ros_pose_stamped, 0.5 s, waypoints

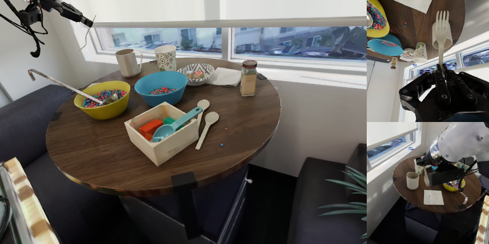R 542 252 234, 64 -37 -67, 49 87 -1, 9. Camera 227 -583 354, 51 62 -60, 71 -70 -11
pose: {position: {x: 0.5416, y: 0.2524, z: 0.2344}, orientation: {x: 0.230, y: 0.884, z: -0.110, w: 0.391}}
gripper: {position: 0.0086}

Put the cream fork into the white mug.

pose: {position: {x: 0.5601, y: 0.2794, z: 0.2266}, orientation: {x: 0.264, y: 0.867, z: -0.126, w: 0.403}}
gripper: {position: 0.0000}
